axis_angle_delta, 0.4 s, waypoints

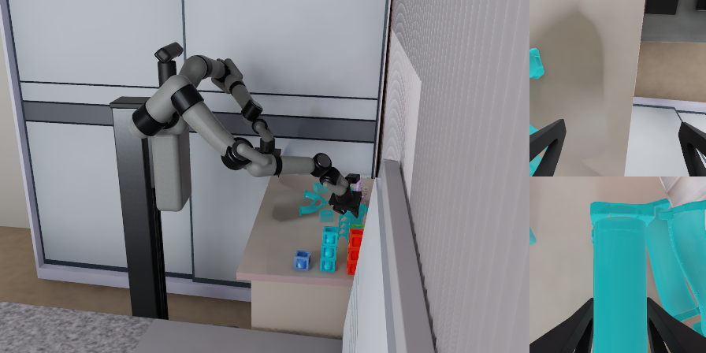R 609 4 80, 29 41 -86, 91 -41 11, 39. L 295 177 160, -3 0 -100, -100 0 3, 89. Camera 480 -1755 855, -9 93 -34, 100 10 0

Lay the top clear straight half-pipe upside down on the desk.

right position: 0.0 0.0 0.3; rotation: -0.69 0.64 -0.33 0.1; gripper: 3.3
left position: 0.1 -0.1 0.3; rotation: -0.98 0.14 0.17 2.7
